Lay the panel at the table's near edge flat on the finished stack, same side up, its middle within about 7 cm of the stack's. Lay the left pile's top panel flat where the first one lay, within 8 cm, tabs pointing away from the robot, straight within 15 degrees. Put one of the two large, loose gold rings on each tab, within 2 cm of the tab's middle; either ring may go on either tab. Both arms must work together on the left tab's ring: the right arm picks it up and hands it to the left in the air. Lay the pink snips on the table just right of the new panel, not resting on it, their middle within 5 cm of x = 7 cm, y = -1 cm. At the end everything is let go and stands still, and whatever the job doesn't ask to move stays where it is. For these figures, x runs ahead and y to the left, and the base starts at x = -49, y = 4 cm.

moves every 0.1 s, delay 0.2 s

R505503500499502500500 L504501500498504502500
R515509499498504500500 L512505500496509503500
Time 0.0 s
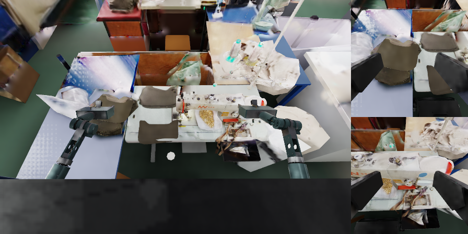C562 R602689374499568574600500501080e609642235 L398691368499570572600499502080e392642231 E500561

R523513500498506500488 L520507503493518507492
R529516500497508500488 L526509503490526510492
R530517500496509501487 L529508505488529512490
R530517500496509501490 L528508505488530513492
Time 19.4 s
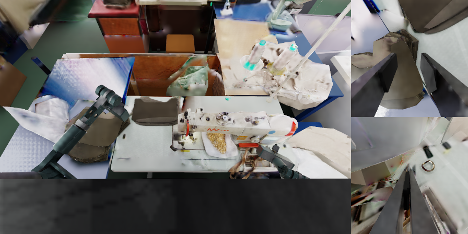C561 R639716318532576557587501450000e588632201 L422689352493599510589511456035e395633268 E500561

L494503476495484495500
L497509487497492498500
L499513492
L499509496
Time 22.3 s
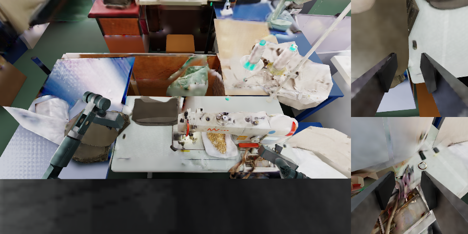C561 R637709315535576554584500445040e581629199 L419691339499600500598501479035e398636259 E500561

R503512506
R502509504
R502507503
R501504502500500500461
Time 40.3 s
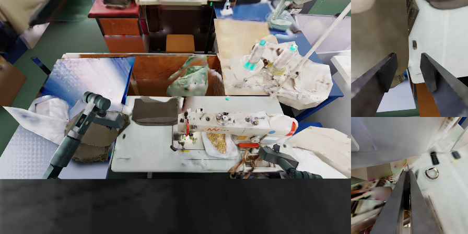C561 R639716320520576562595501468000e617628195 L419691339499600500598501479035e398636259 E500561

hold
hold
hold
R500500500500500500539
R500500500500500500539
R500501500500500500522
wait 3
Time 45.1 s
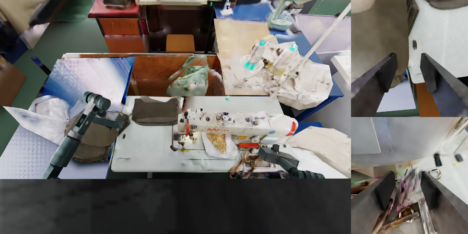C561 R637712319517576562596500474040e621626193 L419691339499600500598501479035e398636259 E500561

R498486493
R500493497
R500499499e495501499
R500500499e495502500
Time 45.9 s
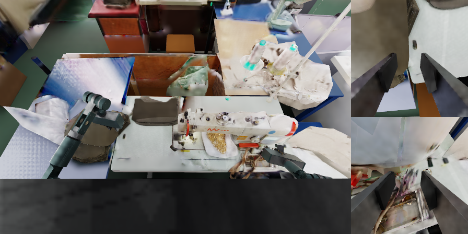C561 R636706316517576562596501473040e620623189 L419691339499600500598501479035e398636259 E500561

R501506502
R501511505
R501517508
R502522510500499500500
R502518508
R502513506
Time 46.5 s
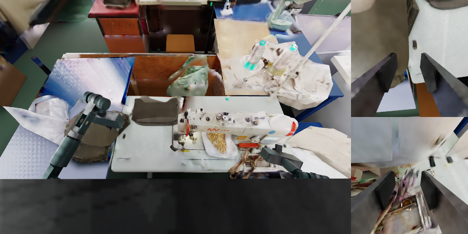C561 R637712318517576563596501473040e620625192 L419691339499600500598501479035e398636259 E500561

R501509505
R501507503
R500504502500500500461
R500502501500500500461
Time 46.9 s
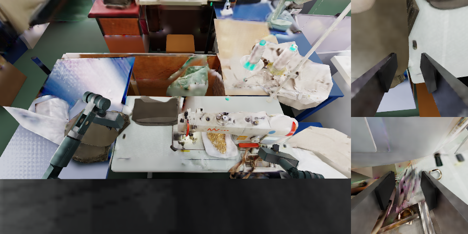C561 R637716320517576563596501474040e621627195 L419691339499600500598501479035e398636259 E500561

R500500500500500500482
hold
hold
hold
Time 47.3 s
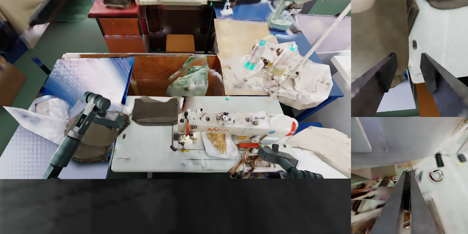C561 R637716321517576563596501474000e621627196 L419691339499600500598501479035e398636259 E500561

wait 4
R500500500500500500539
R500500500500500500539
R500500500500500500522
hold
hold
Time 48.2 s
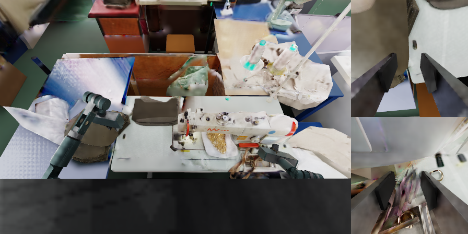C561 R637716321517576563596501474040e621627196 L419691339499600500598501479035e398636259 E500561

hold
R499495498
R499491495
R497481491
R497473488500499500500
R497479490
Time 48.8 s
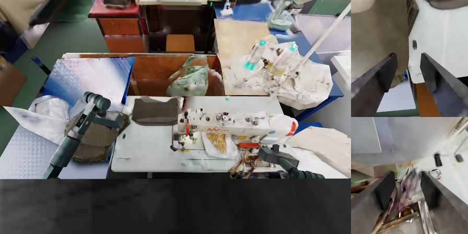C561 R637712319516576562597500474040e621626193 L419691339499600500598501479035e398636259 E500561

R499486492
R499494496
hold
hold
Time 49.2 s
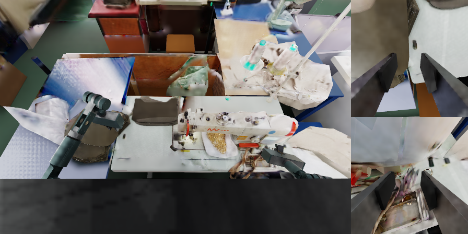C561 R636706316516576563597501475040e621623189 L419691339499600500598501479035e398636259 E500561

hold
R502505503
R503510505500499500500
R504516508
R504521510500498500500
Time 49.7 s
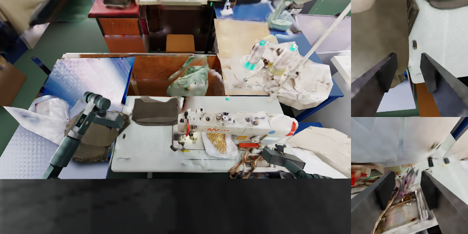C561 R637707316516576563597501475040e622623190 L419691339499600500598501479035e398636259 E500561

R502518509
R502513506
R501509505
R501507504
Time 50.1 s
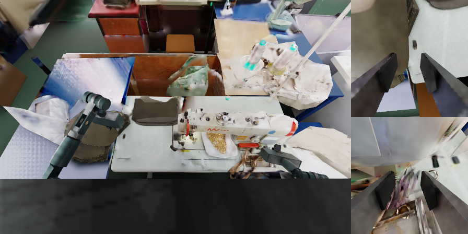C561 R638715320515576563597501477040e625625194 L419691339499600500598501479035e398636259 E500561

R500504502500500500461
R500502500500500500461
R500500500500500500482
hold
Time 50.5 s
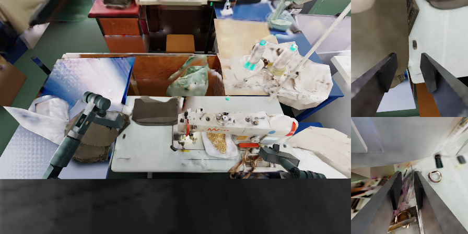C561 R638716321515576563597501477009e625626196 L419691339499600500598501479035e398636259 E500561

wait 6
R500500500500500500539
R500501500500500500539
R500501500500500500522
hold
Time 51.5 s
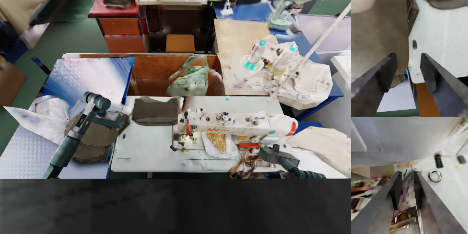C561 R638716321515576563597501477040e625626196 L419691339499600500598501479035e398636259 E500561

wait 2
R499495498
R499490496
R498481491
R497474487
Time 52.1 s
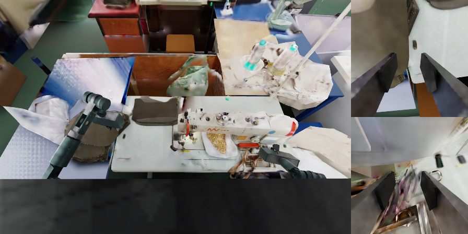C561 R638715320514576563597500477040e625625194 L419691339499600500598501479035e398636259 E500561

R497479489
R498487492
R500494496
hold
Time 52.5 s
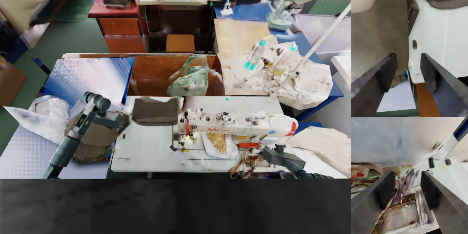C561 R637706316514576563597500477040e625622189 L419691339499600500598501479035e398636259 E500561

hold
hold
R500506502
R501511505
R502517509
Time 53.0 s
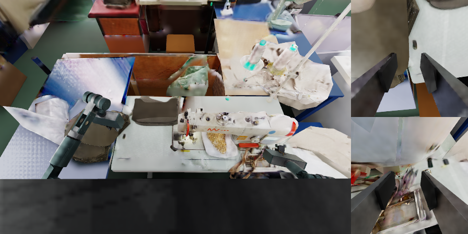C561 R637706316515576563597500477040e625622189 L419691339499600500598501479035e398636259 E500561

R502522511
R502518508
R501513506
R501509505
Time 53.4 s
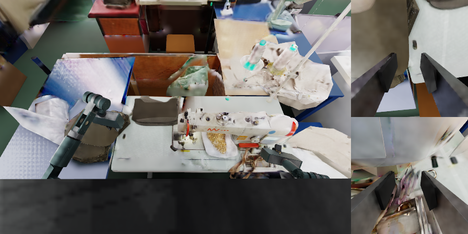C561 R637713319515576563597501476040e624624193 L419691339499600500598501479035e398636259 E500561

R500507504
R500504502500500500461
R500501501500500500461
R500500500500500500482
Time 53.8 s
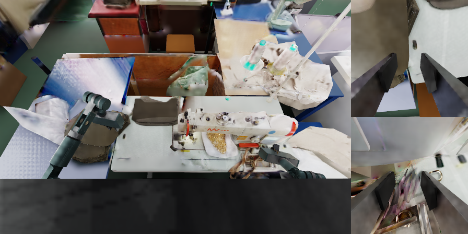C561 R638716321515576563597501477019e625626196 L419691339499600500598501479035e398636259 E500561

hold
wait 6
R500500500500500500539
R500500500500500500539
R500500500500500500522
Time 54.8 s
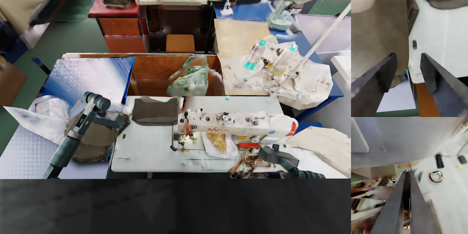C561 R638716321515576563597501477018e625626196 L419691339499600500598501479035e398636259 E500561

R500500500
R500501500
R500501500
R500495498
R499490496
R498481492
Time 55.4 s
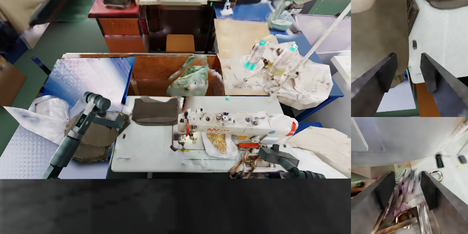C561 R638716320514576563597501477040e625625195 L419691339499600500598501479035e398636259 E500561

R498473488
R498478490
R499486492
R500494496
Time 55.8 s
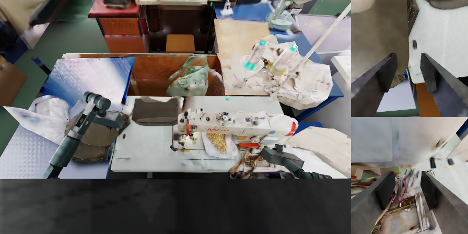C561 R637708317514576563597501477040e625623191 L419691339499600500598501479035e398636259 E500561

hold
hold
hold
R500506503
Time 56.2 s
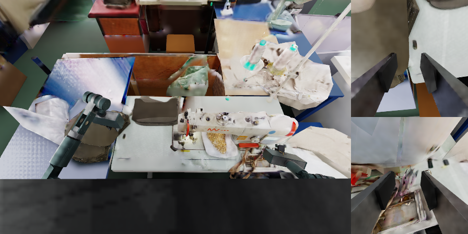C561 R637706316514576563597501477040e625622189 L419691339499600500598501479035e398636259 E500561

R500511505
R501517508500499500500
R501522510
R501518509
R501513507
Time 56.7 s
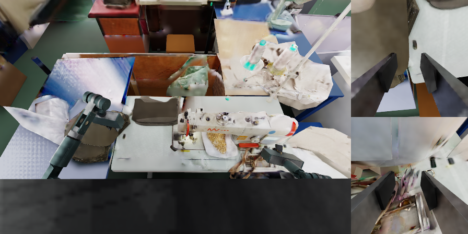C561 R637712318514576563597501477040e625624192 L419691339499600500598501479035e398636259 E500561

R501510505
R501508504
R500504502500500500461
R500501501500500500461
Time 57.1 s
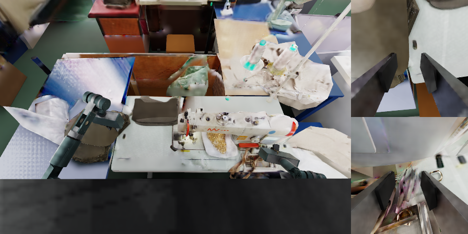C561 R637716321514576563597501477040e625626196 L419691339499600500598501479035e398636259 E500561

R501500500500500499482
R497502498
hold
hold
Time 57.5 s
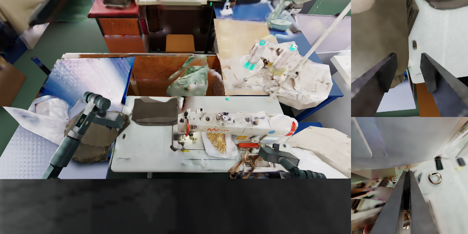C561 R638716321514576563598500478000e625626196 L419691339499600500598501479035e398636259 E500561

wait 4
R500500500500500500539
R500500501500500500539
R500500501500500500522
hold
